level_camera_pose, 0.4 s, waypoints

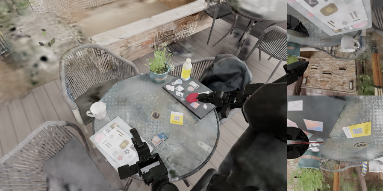R 342 857 686, -80 45 41, -40 -90 20, 3. L -52 781 399, -40 28 88, -11 -96 25, 55. Camera 943, 0 77 64, 100 0 0
R585714421420545541460410520003 L487695350460528588489404525055

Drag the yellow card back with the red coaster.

R586714423420544541460410520000 L487695350460528587489404525055
